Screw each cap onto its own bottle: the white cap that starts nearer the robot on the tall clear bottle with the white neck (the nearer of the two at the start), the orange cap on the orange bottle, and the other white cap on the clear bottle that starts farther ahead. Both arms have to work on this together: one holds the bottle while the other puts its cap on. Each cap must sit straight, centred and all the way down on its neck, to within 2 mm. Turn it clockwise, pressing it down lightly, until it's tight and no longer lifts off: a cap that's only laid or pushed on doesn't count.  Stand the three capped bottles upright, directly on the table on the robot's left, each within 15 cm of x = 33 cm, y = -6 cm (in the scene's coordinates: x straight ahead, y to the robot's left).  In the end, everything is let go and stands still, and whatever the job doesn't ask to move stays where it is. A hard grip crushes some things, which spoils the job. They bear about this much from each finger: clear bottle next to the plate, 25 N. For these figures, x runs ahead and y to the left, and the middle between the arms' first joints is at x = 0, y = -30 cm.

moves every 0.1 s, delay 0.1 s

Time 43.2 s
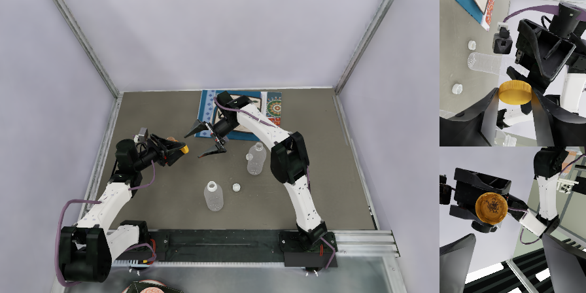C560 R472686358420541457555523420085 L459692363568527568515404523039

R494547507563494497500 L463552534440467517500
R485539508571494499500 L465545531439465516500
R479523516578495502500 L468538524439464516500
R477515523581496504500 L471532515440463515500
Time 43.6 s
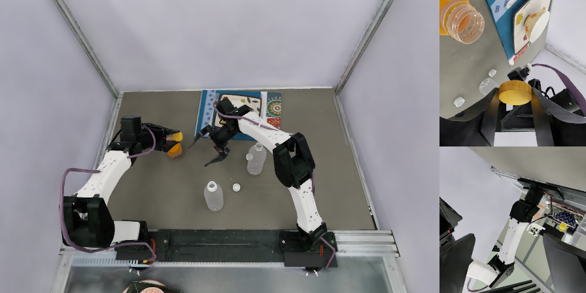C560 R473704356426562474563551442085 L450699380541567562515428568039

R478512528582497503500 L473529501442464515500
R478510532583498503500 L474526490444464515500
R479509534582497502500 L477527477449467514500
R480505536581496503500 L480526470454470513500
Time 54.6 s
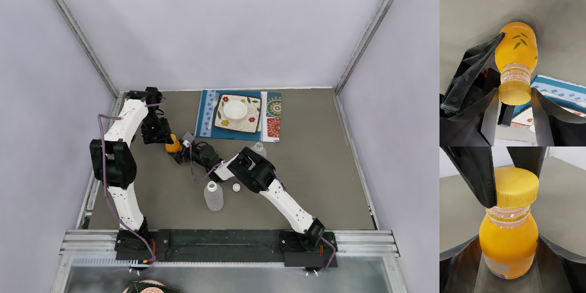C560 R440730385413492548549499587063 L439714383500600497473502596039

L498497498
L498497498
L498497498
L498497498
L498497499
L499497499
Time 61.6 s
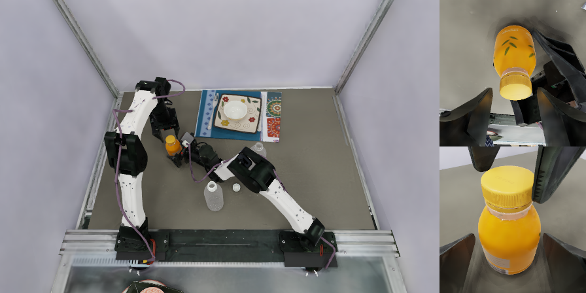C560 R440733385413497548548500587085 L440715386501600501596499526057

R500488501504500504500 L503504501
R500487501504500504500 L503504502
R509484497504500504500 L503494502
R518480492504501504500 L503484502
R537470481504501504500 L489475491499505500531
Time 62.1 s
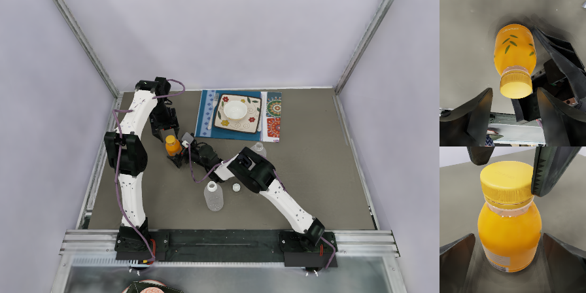C560 R441736384412500548548501588085 L440713386501600501596498526057

R548446475507501507500 L474474478498511499531
R551435483501506499495 L469474453498523498523
R545426496498512493495 L468464438502532496500
R540427506494515487495 L494458431509540495500
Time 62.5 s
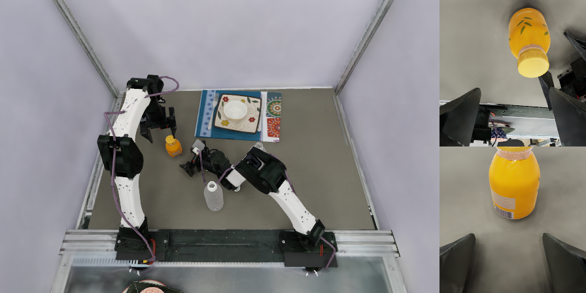C560 R456735374414510550550502586083 L433707379502600499599499516087

R541438507491517481490 L519458436516546494500
R550466506484515475495 L543468442519547494500
R557492502477514471490 L559477447520547494500
R559500506474512472490 L564484451522543492500
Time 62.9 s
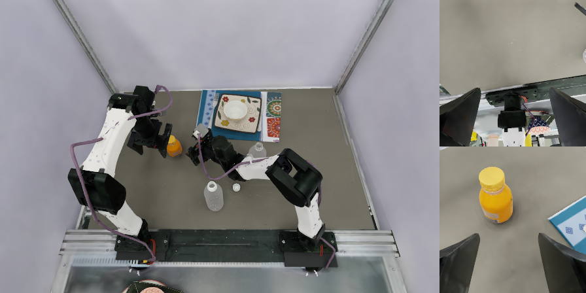C560 R467715375424529559561502579074 L435692354507599510597495475087

R559495508473511476495 L564486452524540490500
R551490506476509481490 L562487452527536485500
R544487501480507484490 L563485453529534481500
R533487496486504488495 L561489457527530476500
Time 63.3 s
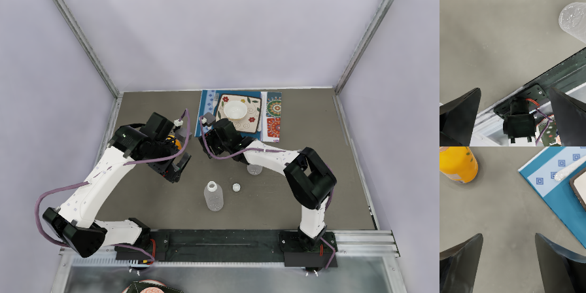C560 R484717379444562555572504570062 L453687333525593525576498435087

R524487494491502491500 L561491462525526473500
R511484496497500496500 L558499477519518474500
R503481500 L556503488514512476500
R497477506504499504500 L548504503509505482500
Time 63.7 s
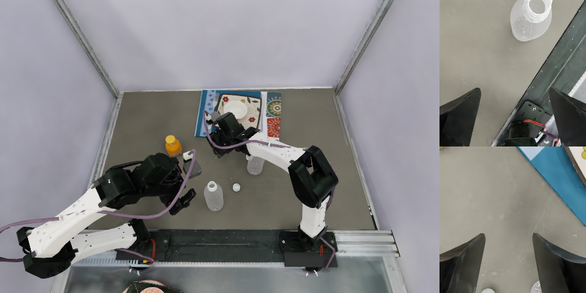C560 R493720375455577546575505566059 L465687316555578531549500413087

R493474509506499505500 L542505510506500487500
R492473511507499506500 L532498512504498490500
R490472511508499507500 L525495511503498492500
R490472512508499507500 L520494509502498494500
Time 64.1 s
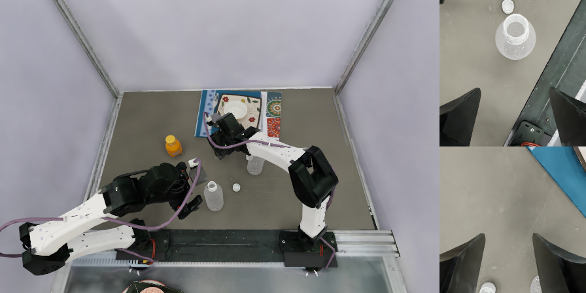C560 R495721374456579544575505566059 L472690316563571532546500411087

R489472512508499507500 L517496507501498495500
R489472512508499507500 L515498506501498496500
R490472512508499507500 L514498506501498497500
R490472512508499507500 L514498505501498497500
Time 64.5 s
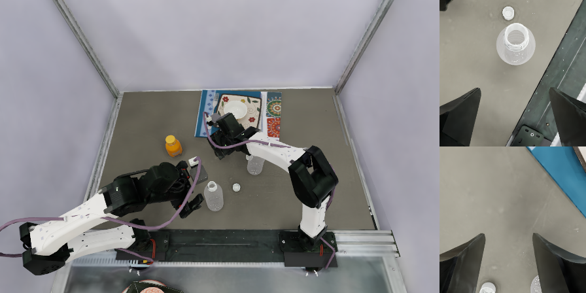C560 R495721374456579544575505566059 L474690317564569533546500411087

R490472512508499507500 L514498505500498497500
R489472511508499507500 L514498505500498497500
R489472512508499507500 L514498505500499497500
R490473511508499507500 L513498505500499497500
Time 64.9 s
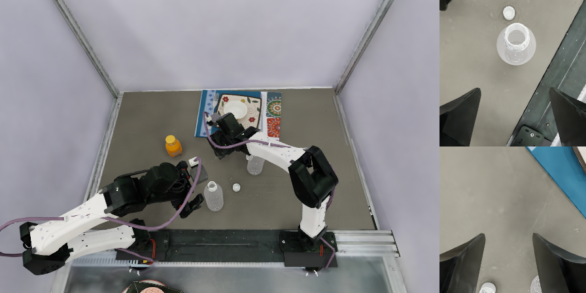C560 R494720374456578544575505566060 L474690317564569533546500411087

R491475510508499506500 L513497505500499497500
R491476510507499506500 L513497505500499497500
R491475510507499506500 L513497505500499497500
R492475510507499506500 L514497505501499497500
R491476510507499506500 L513497505501499497500
R492477509507499506500 L512497505500498497500
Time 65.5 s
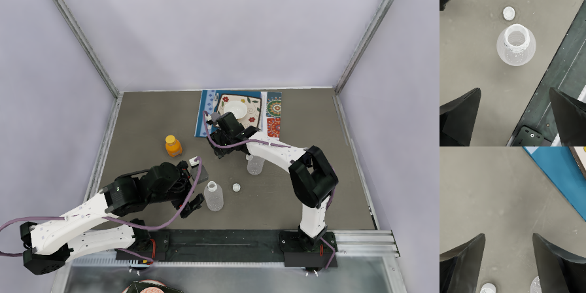C560 R494720375456578544575505566060 L474690317564569533546500411087

R492477509507499506500 L510497503500499497500
R492477509507499506500 L510497503500499497500
R492477509507499506500 L509497503501499497500
R491477509507499506500 L510497503501499497500
R492478509507499506500 L509497503500499497500
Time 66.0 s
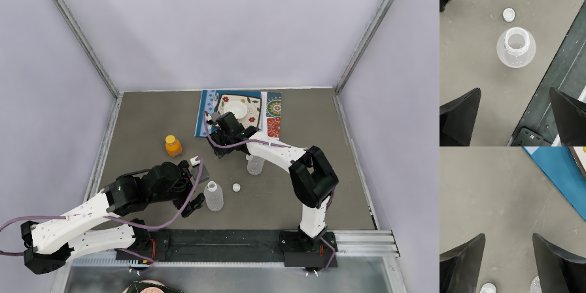C560 R494719375455578545575505566060 L475690317564569534546500411087

R492482508506499505500 L509498503
R494487507504499504500 L509498503
R494491505504499503500 L509497503
R494491505503499503500 L509497503
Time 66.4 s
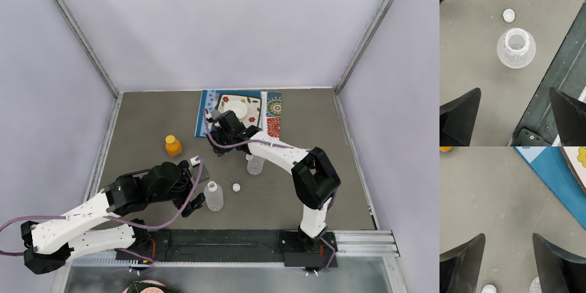C560 R493716376454575547575505566060 L475690317564569534546500411087

R495491505503499503500 L509497503
R496491505503499502500 L509497503
R495492505503499502500 L509497503
R495492505503499502500 L508497502
R495492505503499502500 L506497501
R496492505503499502500 L503496500
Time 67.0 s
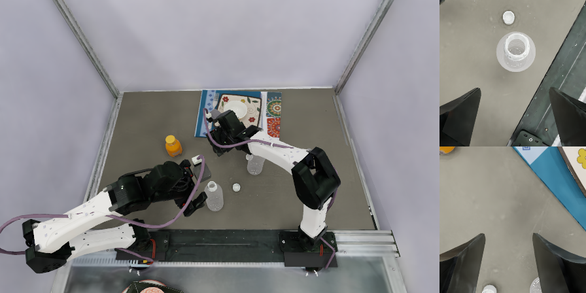C560 R493716376453575547575505566060 L476690318564569534547499412087

R496493505503499502500 L502497500
R496493505503499502500 L501498500
R496493504503499502500 L501498500
R496493504503499502500 L507504503
R496493504503499502500 L513511505
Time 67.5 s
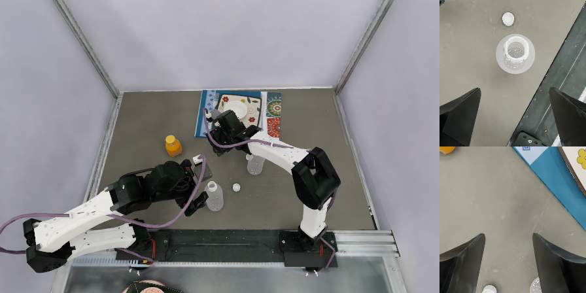C560 R493716376453575547575505566060 L477690318565568534547499412087

R496493504503499502500 L521521509
R496493504503499502500 L525530512
R496493504503499502500 L527531513
R497494504502499502500 L527527514
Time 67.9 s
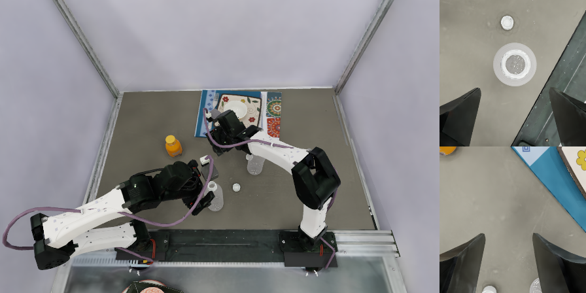C560 R493715376453574548574505567060 L482697320564570533547499412087

R498495503 L523518512503500497500
R498496502 L520510510503500496500
R498496502 L514505507503500496500
R499496502 L509503505502500497500
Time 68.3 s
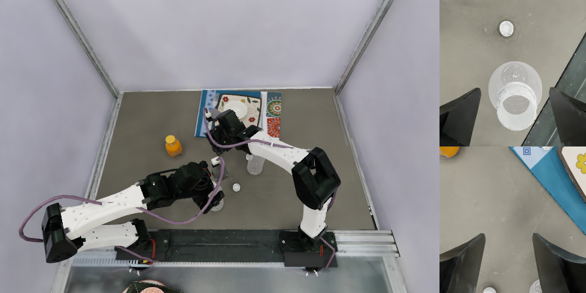C560 R492715377452573548574505567060 L488704323563570533547499412087

R499497502 L504502502502500498495
R499497501 L502501501501500499495
R499497501 L501502500501500500490
R499497501 L500503500500500501490
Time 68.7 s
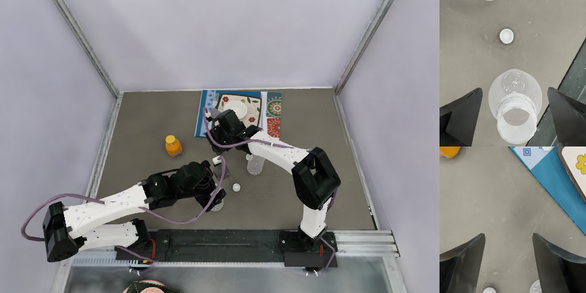C560 R492715377452573548574505567060 L490704324565568534547499412082

R499497501 L499503499500500501490
R499497501 L499503499500500501490
R499498501 L499502499500500501490
R499498501 L499502499500500501490
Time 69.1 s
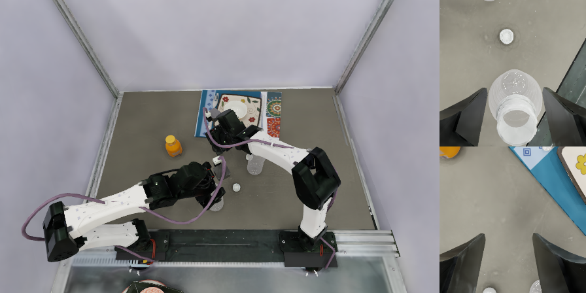C560 R492714377452573548574505567060 L490704324565568534547499412068

R499498501 L499502499500500501490
L499502499500500501490
L499502499500500501490
L499502499500500501490
